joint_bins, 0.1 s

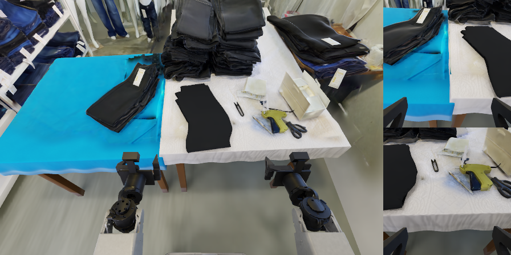R joints 30 -4 -2 125 -4 -27 1, 447 -240 156, 92 2 -39, 2 -100 -1, 89. L joints -31 3 3 -126 5 26 1, 448 239 171, 94 -2 -35, -1 -100 3, 89. Torso joints -227. Base. Head 0 55. Camera 160 60 775, 57 2 -82, 0 -100 -2

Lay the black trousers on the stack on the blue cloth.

128 128 128 128 128 128 128 252 128 128 128 128 128 128 128 252 128 132 129 128 128 128
